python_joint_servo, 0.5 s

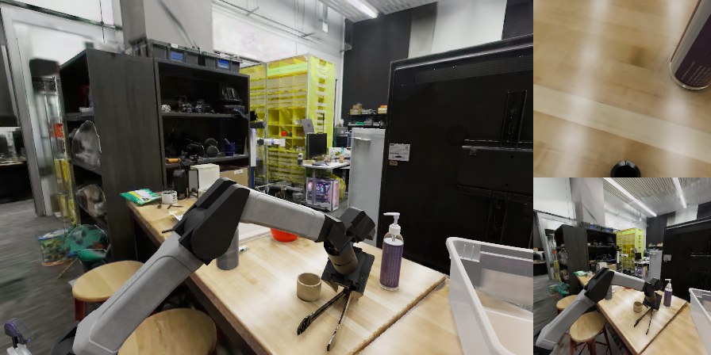R joints -31 140 117 -29 -18 -20, 524 -270 16, 66 -4 -75, -8 -100 -1, 54. Camera -112 -424 446, 83 52 -20, 53 -85 0
arm.servo_j([-0.540, 2.444, 2.045, -0.500, -0.308, -0.344])
arm.gripper.move(0.054)

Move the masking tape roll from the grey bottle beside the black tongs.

arm.servo_j([-0.555, 2.348, 2.013, -0.570, -0.310, -0.358])
